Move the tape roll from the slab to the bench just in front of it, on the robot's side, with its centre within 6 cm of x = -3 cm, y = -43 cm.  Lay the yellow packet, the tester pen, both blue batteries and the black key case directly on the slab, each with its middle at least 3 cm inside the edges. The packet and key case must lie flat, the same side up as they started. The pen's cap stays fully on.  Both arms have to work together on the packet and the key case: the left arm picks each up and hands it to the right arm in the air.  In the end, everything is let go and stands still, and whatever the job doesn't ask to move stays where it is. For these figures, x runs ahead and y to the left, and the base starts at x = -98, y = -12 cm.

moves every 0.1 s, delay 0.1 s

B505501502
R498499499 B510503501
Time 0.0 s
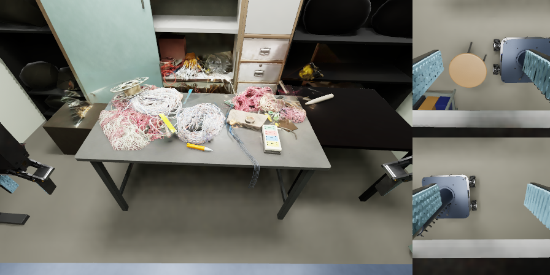C545 R606602303496600501600504497086 L392613312498600498600501497085 E500545

R498499499 B514504501
B517506501
B518506501
B518506500
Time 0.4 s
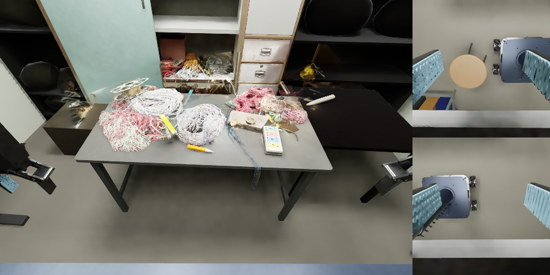C545 R611604309496600501600504497086 L398615318498600498600501497085 E500545

B519506500
B519506500
B519506501
B518506501
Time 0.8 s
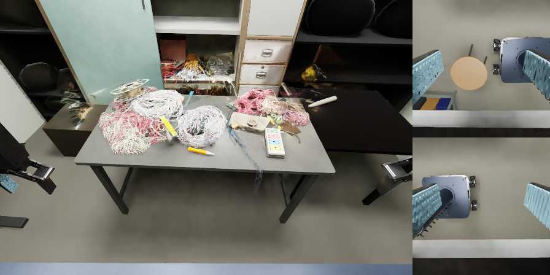C545 R606599307496600501600504499086 L393611312498600498600501498085 E500545

B518506500
B518507500
B518507500
B518507501
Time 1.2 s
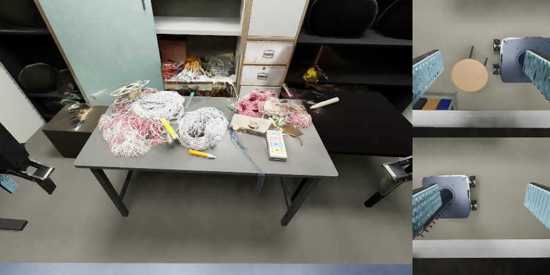C545 R609597308496600501600504498086 L395608314498600498600501498085 E500545

B518506501
B518506500
B519506500
B519506500
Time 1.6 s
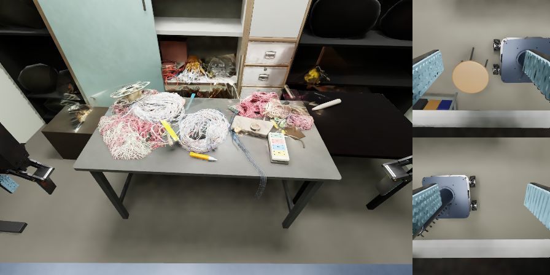C545 R606600307496600501600504497086 L393612317498600498600501497085 E500545

B519506501
B518506501
B518506500
B518506500
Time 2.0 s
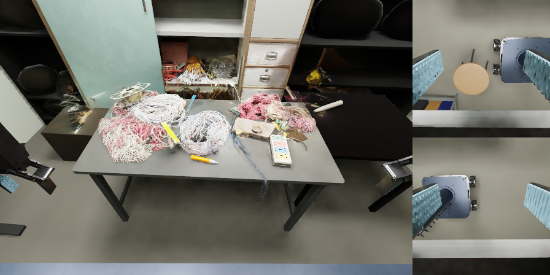C545 R608601306496600501600504498086 L394612314498600498600501497085 E500545

B518506501
B519507500
B518507500
B518507500
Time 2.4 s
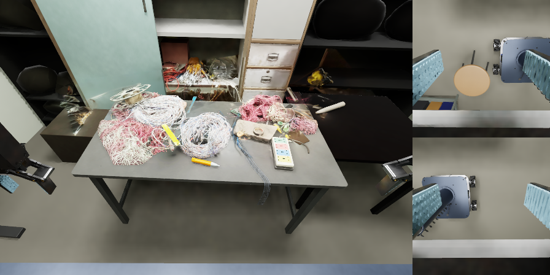C545 R606600307496600501600504498086 L392611313498600498600501498085 E500545

B518506500
B518506501
B519506501
B519506500
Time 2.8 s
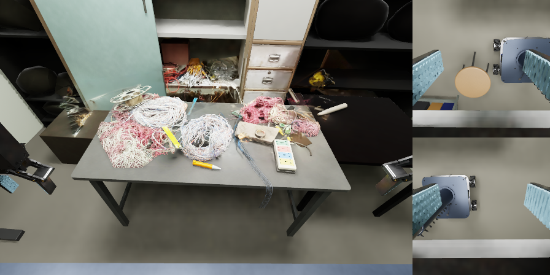C545 R606600307496600501600504498086 L392611314498600498600501498085 E500545

B519506500
B519506501
B518506501
B518506500
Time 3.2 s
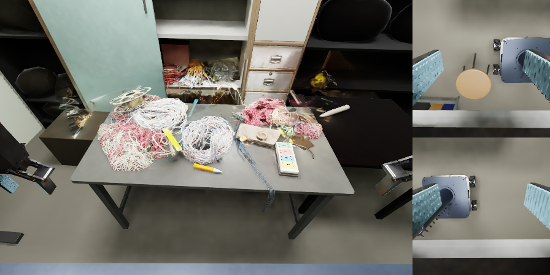C545 R612600305496600501600504498086 L398612311498600498600501498085 E500545

B518506500
B518507500
B518507500
B518507501
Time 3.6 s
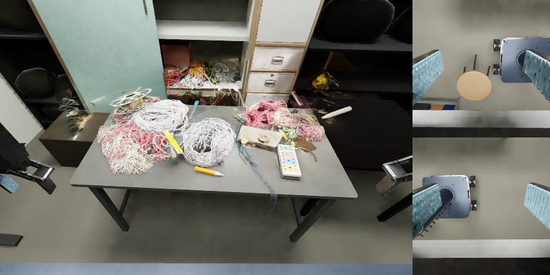C544 R608600309496600501600504499086 L394611314498600498600501499085 E500545

B518506501
B518506500
B519506500
B519506500
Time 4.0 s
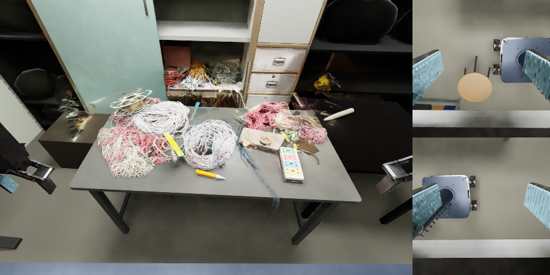C545 R605601305496600501600504497086 L391612314498600498600501497085 E500545

B519506500
B518506501
B518506501
B518506500
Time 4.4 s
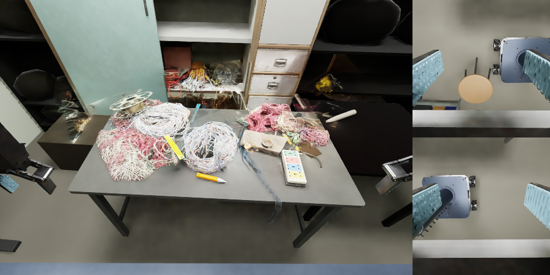C545 R608600305496600501600504497086 L394612313498600498600501497085 E500545

B518506500
B519507500
B519507501
B519507501
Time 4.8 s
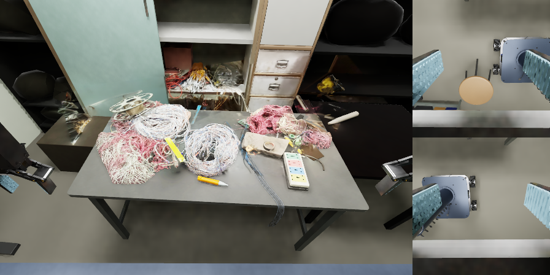C545 R608602307496600501600504498086 L394613314498600498600501498085 E500545

B518506500
B518506500
B518506501
B518506501
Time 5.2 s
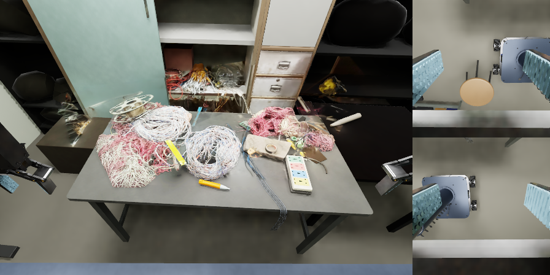C545 R607602307496600501600504499086 L394613311499600498600501499085 E500545

B518506500
B518506500
B518506500
B519506500
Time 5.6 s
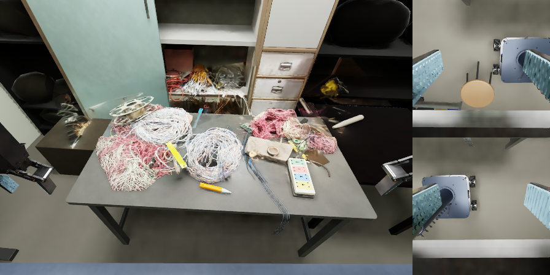C545 R607601305496600501600504498086 L394612313498600498600501497085 E500545

B519506501
B519507501
B518507500
B518507500
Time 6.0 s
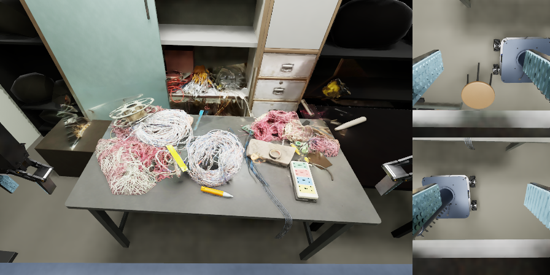C545 R607604310496600501600504499086 L393615316498600498600501498085 E500545

B518506501
B518506500
B518506500
B518506500
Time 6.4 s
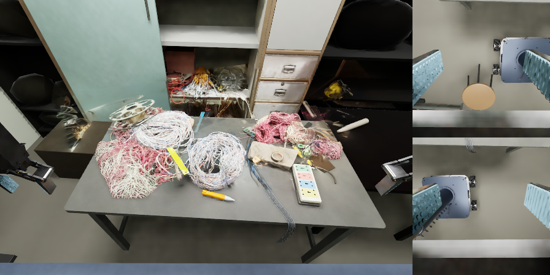C544 R607600307496600501600504497086 L393611316498600498600501497085 E500545

B519506501
B519506501
B519506500
B518506500
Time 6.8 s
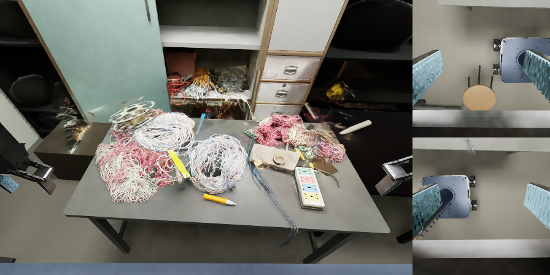C545 R607599307496600501600504497086 L393611316498600498600501497085 E500545

B518506501
B518506500
B518507500
B519507501
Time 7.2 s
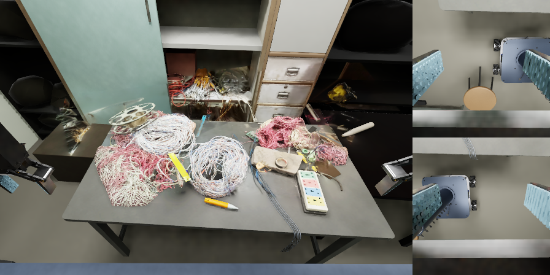C545 R609599302496600501600504498086 L396610308498600498600501498085 E500545

B519507500
B519506500
B518506501
B518506501
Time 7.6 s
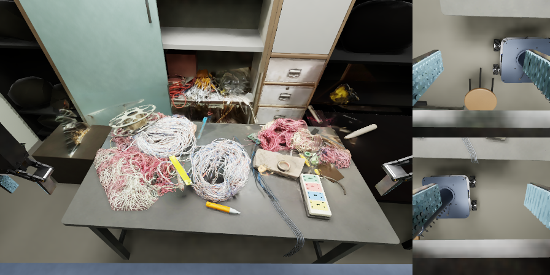C545 R606599307496600501600504498086 L393610313498600498600501498085 E500545

B518506500
B518506500
B518506500
B518506500
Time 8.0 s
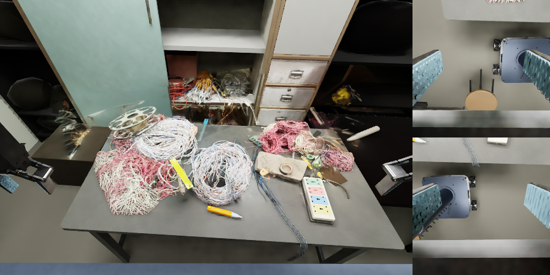C545 R607601307496600501600504498086 L394612315498600498600501497085 E500545

B518506501
B519506501
B519507500
B519507500
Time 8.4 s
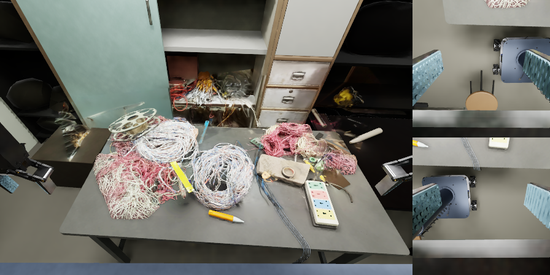C545 R607602306496600501600504498086 L394613313498600498600501498085 E500545

B518507500
B518506500
B518506501
B518506501
